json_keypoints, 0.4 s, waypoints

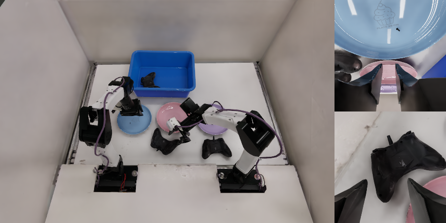R 160 27 84, -47 74 -49, 85 53 -1, 64. L 308 211 80, 2 -12 -99, 100 5 1, 24. Camera -175 39 967, 49 2 -87, 3 -100 -1
{"right": {"points": [216.0, -61.8, 142.6, 124.1, 4.1, 84.3, 195.6, 48.9, 83.5]}, "left": {"points": [305.8, 225.6, 198.8, 329.6, 212.4, 79.9, 286.1, 210.3, 79.4]}}

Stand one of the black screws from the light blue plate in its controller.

{"right": {"points": [215.1, -62.0, 144.4, 123.4, 4.1, 85.9, 195.4, 48.8, 84.9]}, "left": {"points": [316.8, 242.8, 159.5, 341.3, 234.6, 40.3, 300.6, 220.5, 40.7]}}
